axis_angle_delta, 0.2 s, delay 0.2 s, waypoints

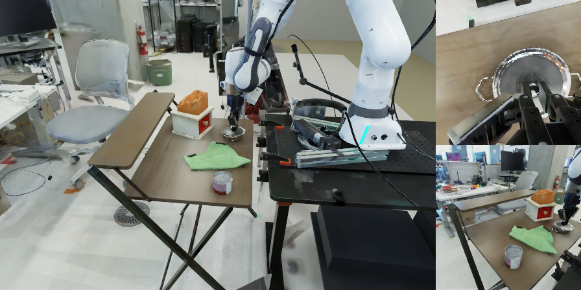R 478 -128 55, -1 0 -100, 17 99 0, 17. Camera 382 1009 675, 13 -84 -53, -99 -15 0

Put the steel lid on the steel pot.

position: 0.4 -0.1 -0.6; rotation: -0.37 -0.82 0.44 0.7; gripper: 0.0
